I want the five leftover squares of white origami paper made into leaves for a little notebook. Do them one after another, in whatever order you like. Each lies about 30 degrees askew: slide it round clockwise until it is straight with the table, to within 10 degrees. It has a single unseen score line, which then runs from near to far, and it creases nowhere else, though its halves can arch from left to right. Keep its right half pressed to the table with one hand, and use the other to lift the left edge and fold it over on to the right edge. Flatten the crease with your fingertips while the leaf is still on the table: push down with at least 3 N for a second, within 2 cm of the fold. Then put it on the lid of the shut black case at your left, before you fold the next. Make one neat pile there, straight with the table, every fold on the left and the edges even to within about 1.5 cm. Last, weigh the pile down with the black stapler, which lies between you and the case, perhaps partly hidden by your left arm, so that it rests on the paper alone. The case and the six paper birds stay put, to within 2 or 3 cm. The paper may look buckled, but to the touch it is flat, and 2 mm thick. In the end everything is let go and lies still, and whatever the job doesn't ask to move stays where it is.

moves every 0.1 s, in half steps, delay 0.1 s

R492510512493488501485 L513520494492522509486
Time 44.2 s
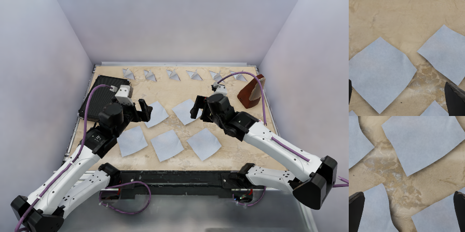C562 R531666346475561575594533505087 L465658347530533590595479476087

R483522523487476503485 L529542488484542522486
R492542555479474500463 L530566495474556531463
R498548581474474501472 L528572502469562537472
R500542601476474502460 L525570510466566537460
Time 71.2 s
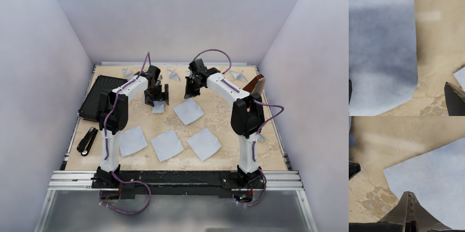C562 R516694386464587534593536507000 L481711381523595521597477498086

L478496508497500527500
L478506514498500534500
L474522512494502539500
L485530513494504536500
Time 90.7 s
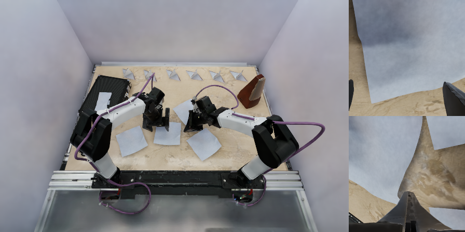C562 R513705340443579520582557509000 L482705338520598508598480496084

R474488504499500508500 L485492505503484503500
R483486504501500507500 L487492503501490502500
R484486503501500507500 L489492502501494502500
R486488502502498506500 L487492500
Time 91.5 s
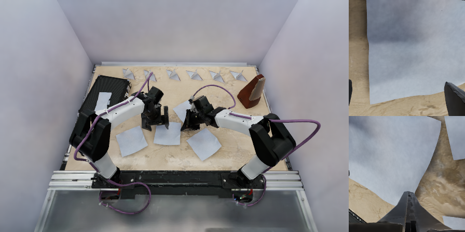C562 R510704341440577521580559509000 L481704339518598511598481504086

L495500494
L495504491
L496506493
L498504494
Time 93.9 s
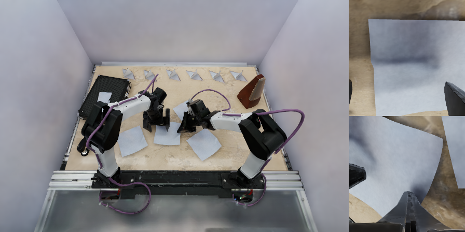C562 R506711341437575521577563504000 L480712340512599501599488500086

R513538475493500498500 L507528499498506501500
R513530478495500497500 L507524496498508501500
R513524478495500497500 L509520498498506501500
R514524477493500495500 L507514499500506500500
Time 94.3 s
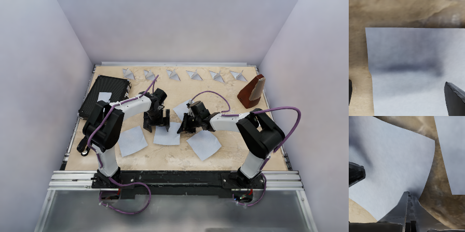C562 R506713341437574521577564504000 L480714340511599500599489500086

R514526477493500495500 L508512501500506500500
R516526478493500495500 L507512499500506500500
R516526478493500495500 L509512498500506500500
R516524478492500494500 L507510499
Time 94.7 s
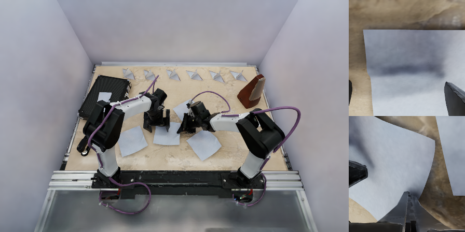C562 R505713341435573521576565505000 L480715340511599500599489500086

R517524480492500491500 L507508499
R517524480491502489500 L507508499
R518524482491502489500 L507508499
R517524480491500489500 L507508499
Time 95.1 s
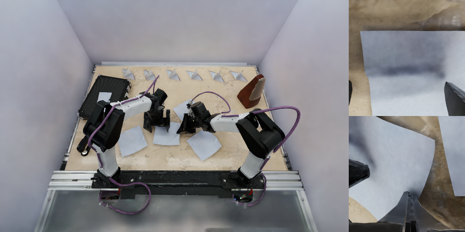C562 R505713340434572521575566505000 L480715340511599501599489499086

R517522480491500489500 L507508499
R517522480491500489500 L507508499
R517522480491500489500 L507508499
R516522481492500491500 L507508499
R516520481492500491500 L507508499
R514520483492500491500 L507508499
R514520483492500491500 L507508499
R514520483492500491500 L507508499
R514520483492500491500 L507508499
R516520481492500491500 L507508499
R514520483492500491500 L507508499
R514520483492500491500 L507508499
R514520483492500491500 L507508499
R516520481492500491500 L507508499
R514520483492500491500 L514504498
R516520481492500491500 L521498497
R514520483492500491500 L527498498
R514520483492500491500 L531498499
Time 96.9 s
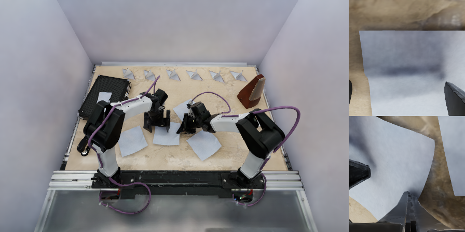C562 R505713340434572522575566505000 L481715340510600501600490498086

R514520483492500491500 L535498501
R514520483492500491500 L538498501
R514520483492500491500 L542496503
R514520483492500491500 L545496503499498493500
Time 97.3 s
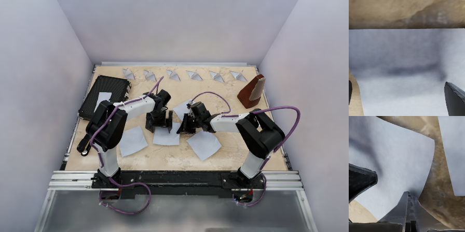C562 R505713340434572522575566505000 L483715339508600501600492496086

R517520483492500491500 L544494505500498487500
R514520483492500491500 L542492506500498482500
R516520481492500491500 L541488504498498473500
R514520483492500491500 L544484505498498464500
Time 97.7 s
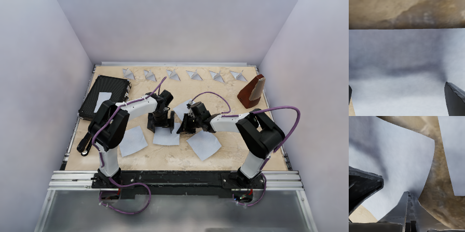C562 R505713340434572522575566505000 L485715339508600501600492495086

R514520483492500491500 L548474504498498454500
R516520481492500491500 L552466502498500446500
R514520483492500491500 L552458502499502438500
R514520483492500491500 L554448501498504430500
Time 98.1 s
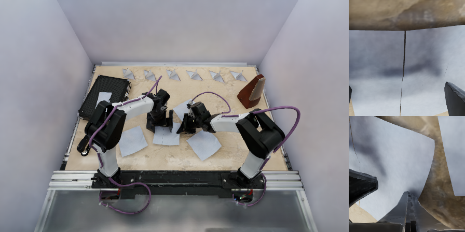C562 R505713340434572522575566505000 L486714339518598500598482498086

R514520483492500491500 L545442503500504429500
R514520483492500491500 L536436506502504429500
R514520483492500491500 L522438507505502435500
R514520483492500491500 L517438507506500439500
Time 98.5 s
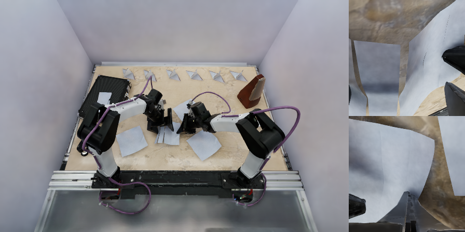C562 R505713340434572522575566505000 L489711338541591497591459500086

R514520483492500491500 L515444508508502454500
R514520483492500491500 L519452510508504467500
R516520481492500491500 L521458509509506477500
R515520484492500491500 L518464508510504481500
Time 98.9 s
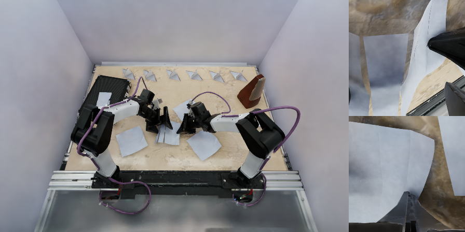C562 R505713340434572522575566505000 L489707338557582497582443503086

R514520483492500491500 L515466508508504485500
R514520483492500491500 L512468508508504485500
R514520483492500491500 L509470508508502488500
R515520484492500491500 L508478506506502492500
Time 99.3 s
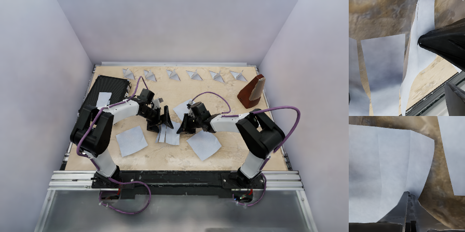C562 R505713340434572522575566505000 L491705338561579498579439500086

R514520483492498491500 L504488505
R515520484492498491500
R515520484492498491500 L498504501
R515520484494500490500 L497504503
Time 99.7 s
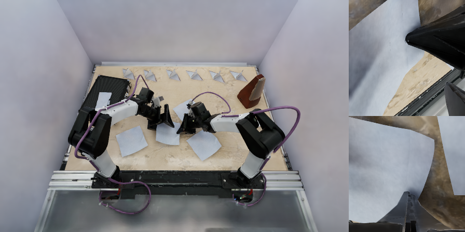C562 R505713340434572521575567504000 L492703339564577499577436498086

R515520484494500490500 L497504503
R515520484494500490500 L497504503
R515520484494498490500 L498504501
R515520484494500490500 L498504501
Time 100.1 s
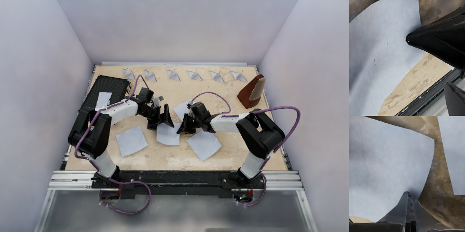C562 R505713340434572521575567504000 L492703339564577500577436498086

R515520484494500490500
R515520484494500490500
R515520484494500490500
R515520484494500490500
R515520484494500490500
R515520484494498490500 L508486503500500484500
R515520484494500490500 L515470505500502466500
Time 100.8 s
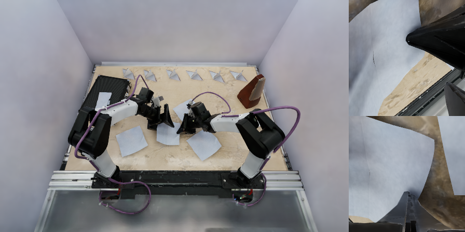C562 R505713340434572521575567504000 L492703339564577500577436498086

R515520484494500490500 L518466506499500459500
R515520484494500490500 L520470501497498457500
R515520484494500490500 L531478489497498466500
R515520484494500490500 L543480489498498473500
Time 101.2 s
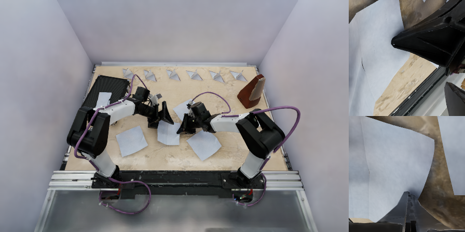C562 R505713340434572521575567504000 L493700341574567501567426499086

R515520484494500490500 L553486488501500480500
R515520484494498490500 L560496487503504485500
R515520484494498490500 L554514480499506490500
R515520484494500490500 L541532478496504495500
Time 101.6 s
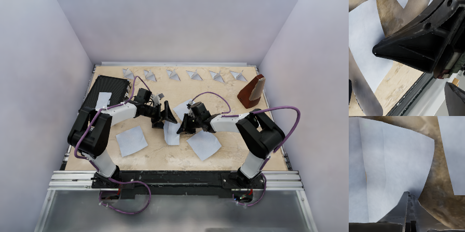C562 R505713340434572521575567504000 L498698342579561503561421498086

R515520484494498490500 L521544482493502498500
R515520484494500490500 L511546482
R515520484494500490500 L504540486496500501500
R515520484494500490500 L503536485
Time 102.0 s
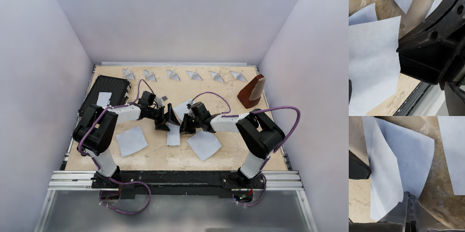C562 R505713340434572521575567504000 L501703340579561501561421499086

R509510489492498491500 L501530486496500501500
R505500496491498489500 L500528484
R511496491491496489500 L500524484495500504500
R517494486491494489500 L500522484495500507500
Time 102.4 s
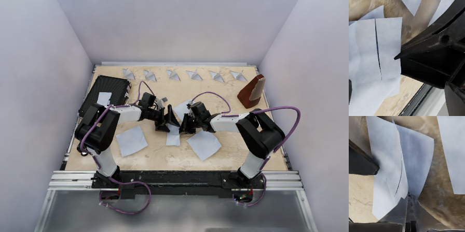C562 R505713340435573520575566503000 L501705340579561501561421499086

R551490485494496484500 L498526483494500511500
R582484485496498480500 L497528481492500515500
R610462490504502470500 L495528478490498522500
R622440500515506466500 L491526474488498529500
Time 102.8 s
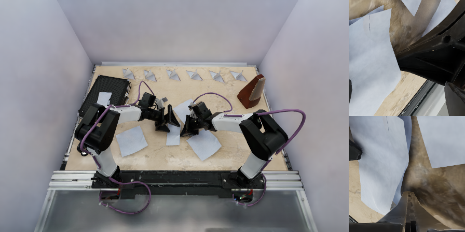C562 R509714337439578515579561501000 L501705340579561501561421499086

R612414514529506467500 L487522482491494542500
R600398524537504473500 L482518489496490554500
R586404532537504479500 L482514489508488567500
R576416533533504480500 L482510489517488578500
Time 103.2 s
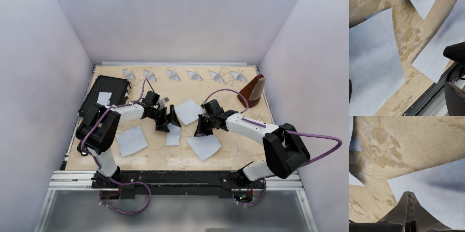C562 R530706334457588522590544500000 L502706340569572501572431501086

R554428535529504485500 L490500488524488580500
R534428539529502494500 L495488491530490577500
R512432548530500501500 L507480499529490562500
R499434551528500505500 L517478504529492549500
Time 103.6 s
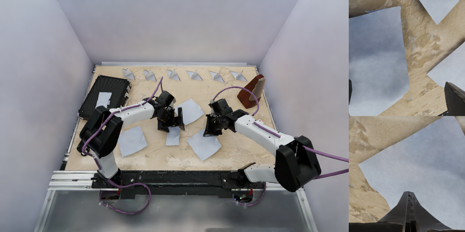C562 R539702332467591525594534500000 L504707339544589508590456495086

R488438553526500509500 L504500505519492534500
R483440551528500511500 L491524502510490523500
R482440553526500512500 L476542497501490520500
R482440553526500512500 L475546492497492515500
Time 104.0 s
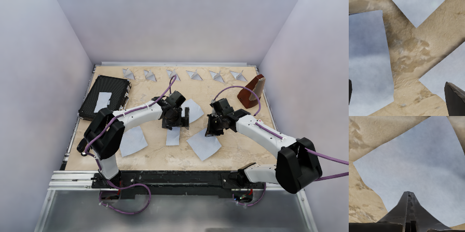C562 R541701332469592525595532500000 L508703339531593520595471489086

R482444550526500512500 L481538490498494513500
R486460536519500510500 L482532489498494510500
R491482521511500506500 L488524492499494508500
R495496510 L489520494500494506500
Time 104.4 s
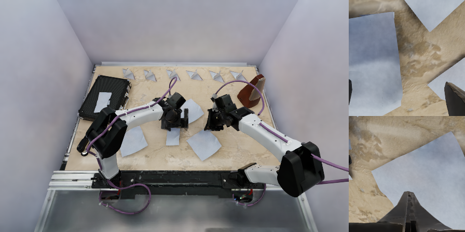C562 R540694338465587535593536504000 L506707339527594519596474491086

R497500505 L489518494500494506500
R497502503 L489518494500494506500
L492514494500496506500
L499508498
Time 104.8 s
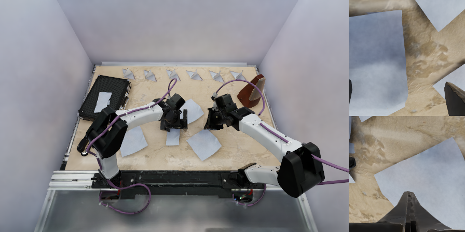C562 R539693339465586536593536504000 L505708338525595519597476493086

L503504500
R499504498 L504502499
R499504498 L504502499
hold
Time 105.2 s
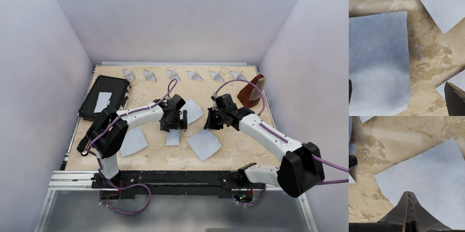C562 R539694339465586536593536504000 L505709338523595520597477494086

hold
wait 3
L499502498502500499500
L496506495503500497500
L496514495
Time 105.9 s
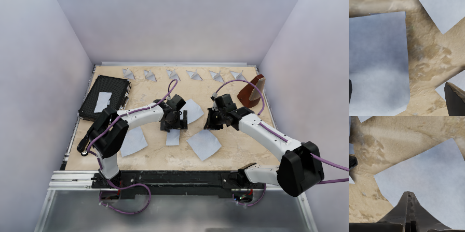C562 R539694339465586536593536504000 L505710338524595520597477493086

L496516495
L501512502
L501516502
L500520500
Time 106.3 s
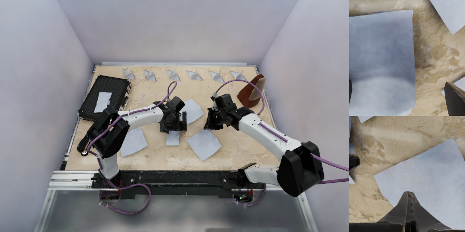C562 R539694339465586536593536504000 L504712337523595519597478493086

L499526498502500499500
L499526498
L499526498
L499526498
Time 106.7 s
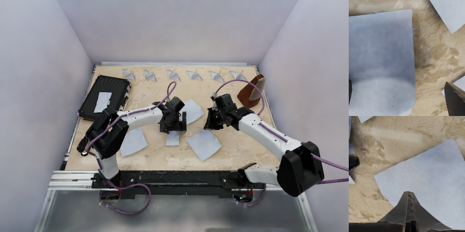C562 R539694339465586536593536504000 L504712337524595520597477493086

L499526498
L499526498
L499526498
L499526498
L499526498
L499526498
L499526498
L499526498
L499526498
L499526498
L499526498
L499526498
L499526498
L499526498
L499526498
L499526498
L499526498
L499526498
L499526498
L499526498
L499512496497500503500
L498496491
L486488493498498510500
L474478494499498514500
L465484496499498530500
L463488500503498540500
L481492509506500540500
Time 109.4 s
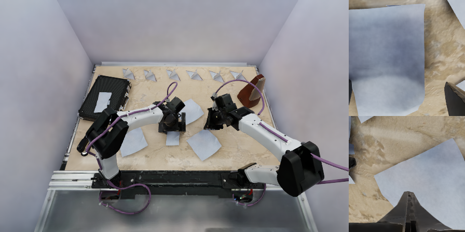C562 R539694339465586536593536504000 L502711337517596520598484494086

L491502508506502537500
L487510503501500528500
L484512503500498518500
L481510503499496511500
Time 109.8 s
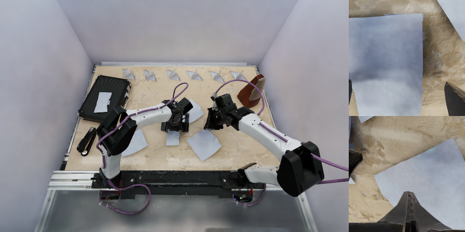C562 R539694339465586536593536504000 L502713338504597522600498491086

L486510502501496507500
L487514500501498507500
L486518499500498506500
L485520497500498506500
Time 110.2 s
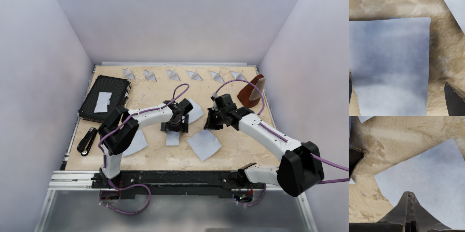C562 R539694339465586536593536504000 L502715338502597523600500491086

L485518495498498507500
L487510498
L487510498
L487510498
L487510498
L487510498
L487510498
L487510498498498504477
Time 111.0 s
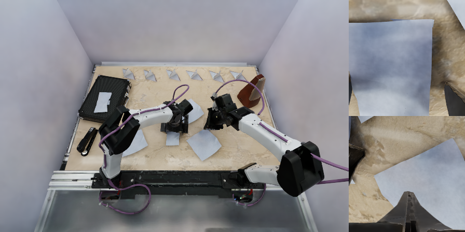C562 R539694339465586536593536504000 L501716338501597523600501492086

L487510498498500504477
L489510496498500504483
L489510496498500504495
L489510496498500504495
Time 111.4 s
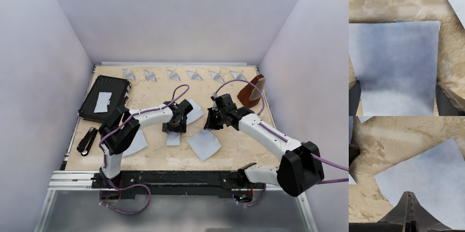C562 R539694339465586536593536504000 L501716338500597523600501492069

L490510495498500504495
L484498490495500507505
L477488486492500509500
L477470486492502509500
L478450487494502508500
L476426494497502505500
L480402507503500497500
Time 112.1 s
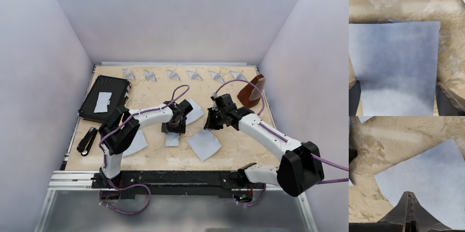C562 R539694339465586536593536504000 L499715336497598520600505493069

L490406513506500492500
L502414517508500488500
L507426518510502487500
L509438516508502488500
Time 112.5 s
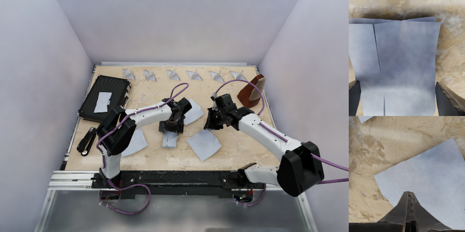C562 R539694339465586536593536504000 L496711335494598518599508493069

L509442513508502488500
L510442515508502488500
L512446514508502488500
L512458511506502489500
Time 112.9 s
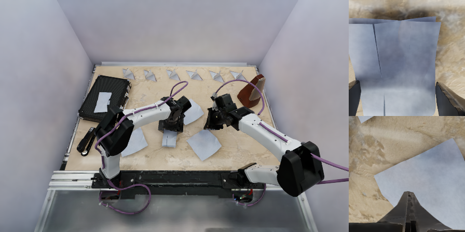C562 R539694339465586536593536504000 L496707336495598520600506492069

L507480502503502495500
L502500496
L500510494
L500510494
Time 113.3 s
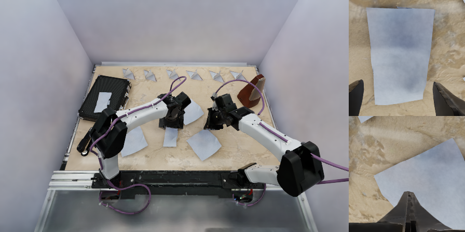C562 R539694339465586536593536504000 L497702338499597523600503492064

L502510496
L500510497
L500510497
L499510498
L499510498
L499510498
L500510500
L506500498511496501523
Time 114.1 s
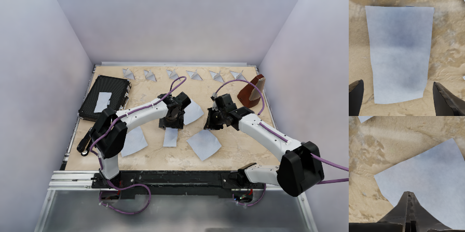C562 R539694339465586536593536504000 L497702338499597523600503492064

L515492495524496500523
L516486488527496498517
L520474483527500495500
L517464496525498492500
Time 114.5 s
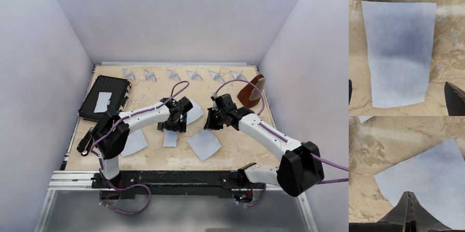C562 R539694339465586536593536504000 L498705335496597526599506491086

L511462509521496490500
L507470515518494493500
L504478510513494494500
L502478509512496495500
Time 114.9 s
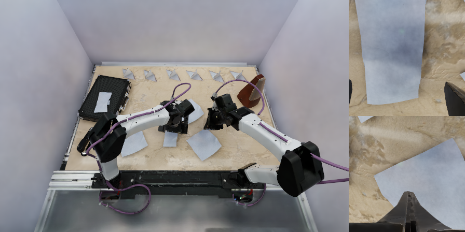C562 R539694339465586536593536504000 L499703334498595531599505490086

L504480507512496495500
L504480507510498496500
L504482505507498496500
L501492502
